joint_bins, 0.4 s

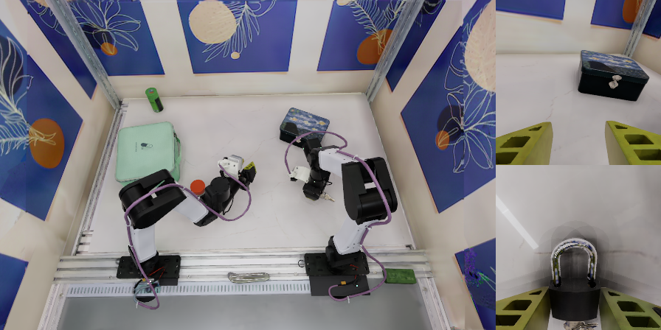R joints 10 97 52 -45 4 -49, 263 -272 13, 0 -8 -100, 87 -50 4, 31. L joints -54 109 33 71 -24 -14, 322 -21 134, 86 -50 -9, -47 -85 22, 34. Camera -186 -37 961, 52 1 -86, -1 -100 -2

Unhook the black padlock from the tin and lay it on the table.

129 128 128 128 128 128 0 128 128 128 128 128 128 94
